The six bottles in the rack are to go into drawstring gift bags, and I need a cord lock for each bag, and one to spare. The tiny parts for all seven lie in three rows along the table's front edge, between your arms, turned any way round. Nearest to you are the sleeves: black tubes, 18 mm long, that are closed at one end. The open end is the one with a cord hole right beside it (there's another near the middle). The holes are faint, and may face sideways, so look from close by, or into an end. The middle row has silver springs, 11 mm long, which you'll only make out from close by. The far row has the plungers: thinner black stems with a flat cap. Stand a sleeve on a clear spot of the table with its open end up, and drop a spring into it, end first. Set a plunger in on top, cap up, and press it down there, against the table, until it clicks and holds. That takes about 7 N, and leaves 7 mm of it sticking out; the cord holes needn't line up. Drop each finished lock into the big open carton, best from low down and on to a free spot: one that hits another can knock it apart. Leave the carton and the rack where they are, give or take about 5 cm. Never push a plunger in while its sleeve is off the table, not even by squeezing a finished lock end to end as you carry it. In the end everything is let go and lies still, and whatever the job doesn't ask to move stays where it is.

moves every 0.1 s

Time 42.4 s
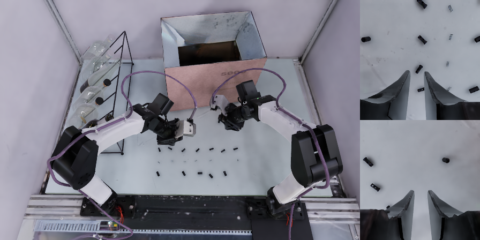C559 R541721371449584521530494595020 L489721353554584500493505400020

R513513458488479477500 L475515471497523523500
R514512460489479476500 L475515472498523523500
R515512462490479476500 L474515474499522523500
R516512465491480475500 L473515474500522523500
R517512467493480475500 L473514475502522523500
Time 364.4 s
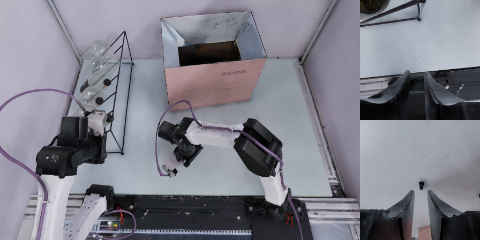C559 R510734349508599507427501568019 L431689329508583556599500486020

R499499502
R498499502
R498499502
R499499502
R499499502
R498499502
R499499502
R499499502
R498499501
R498499501
R498499501
R498499501
R498499501
R498503501
R499506502
R499509501
R500509501
R501511499
R502512499
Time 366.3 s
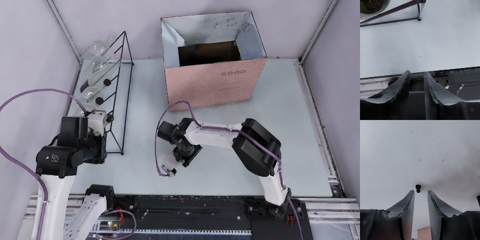C559 R509735349506599508427499568019 L431689329508583556599500486020

R503512498
R505511497
R506509496
R506507496
R506507496
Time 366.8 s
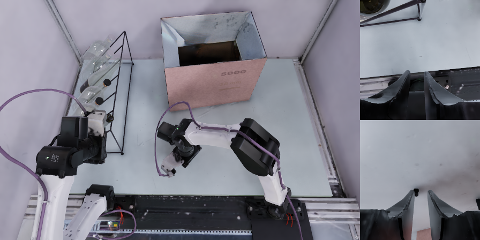C559 R509737350506599508427499568019 L431689329508583556599500486020

R507507497
R506505497
R503503498
hold
hold
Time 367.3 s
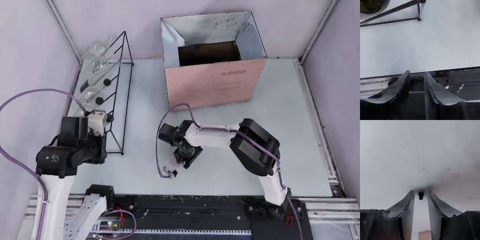C559 R510738349507599507427500568019 L431689329508583556599500486020

hold
hold
R501500500500500499486
R500499500500500500486
R500500500500500500491
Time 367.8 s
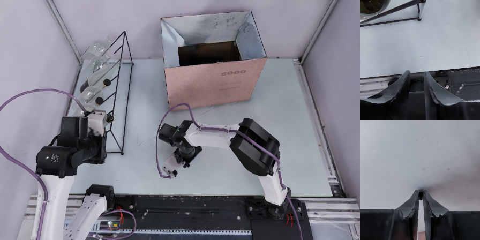C559 R510738349507599507427500568006 L431689329508583556599500486020

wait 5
R500491500498502501500
R500482500496503503500
R498476502492507508500
R495471503488511514505
R491468505486513519500
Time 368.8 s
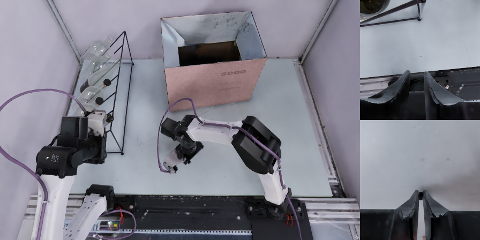C559 R512736350504600500432503573006 L431689329508583556599500486020

R489466504486514522500
R485466503486513524500
R482466503486513526500
R480468505487513527500
R479468508488513528500
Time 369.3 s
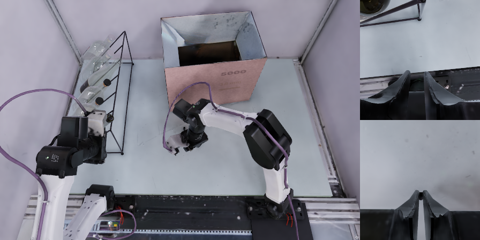C559 R512732353484598486445503583006 L431689329508583556599500486020

R476468511490513530500
R474467513492513531500
R474468514493512532500
R476470513493512532500
R477472513494511533500
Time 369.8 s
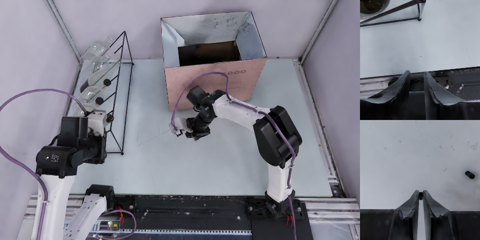C559 R509727360452586482463499593006 L431689329508583556599500486020

R476471515496511533500
R475469517498510534500
R474466519501510535500
R474463520503509536500
R475461520504509536500
